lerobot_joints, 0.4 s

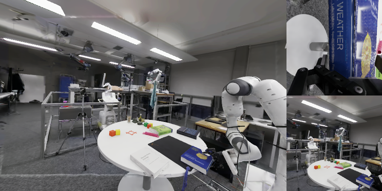R joints 1 31 -26 -160 135 106 -76, 393 -65 15, 80 31 -52, 54 1 84, 87. Camera 149 872 548, 74 -67 -7, -67 -74 8
{"j1.pos": 1.0, "j2.pos": 31.3, "j3.pos": -25.7, "j4.pos": -159.8, "j5.pos": 135.4, "j6.pos": 106.3, "j7.pos": -75.8, "grip.pos": 100}

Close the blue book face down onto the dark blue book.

{"j1.pos": 0.7, "j2.pos": 30.1, "j3.pos": -25.9, "j4.pos": -160.3, "j5.pos": 135.0, "j6.pos": 105.8, "j7.pos": -77.1, "grip.pos": 99}
